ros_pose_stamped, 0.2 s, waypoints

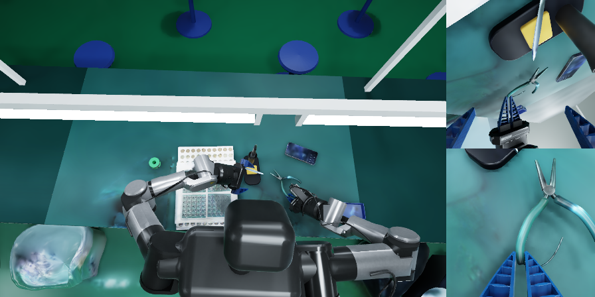R 275 -266 37, 40 41 -82, 74 -67 2, 11. L 336 -63 129, 11 -66 -74, 90 -25 36, 100. Camera 46 43 1295, 35 2 -94, 4 -100 0
right_pose: {position: {x: 0.2753, y: -0.2661, z: 0.0370}, orientation: {x: -0.870, y: -0.392, z: -0.277, w: 0.111}}
right_gripper: {position: 0.0105}
left_pose: {position: {x: 0.3360, y: -0.0632, z: 0.1290}, orientation: {x: 0.777, y: 0.516, z: -0.146, w: 0.330}}
left_gripper: {position: 0.1001}

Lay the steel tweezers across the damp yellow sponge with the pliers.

right_pose: {position: {x: 0.2691, y: -0.2724, z: 0.0153}, orientation: {x: -0.876, y: -0.377, z: -0.277, w: 0.117}}
right_gripper: {position: 0.0000}
left_pose: {position: {x: 0.3376, y: -0.0581, z: 0.1292}, orientation: {x: 0.774, y: 0.520, z: -0.145, w: 0.331}}
left_gripper: {position: 0.1006}
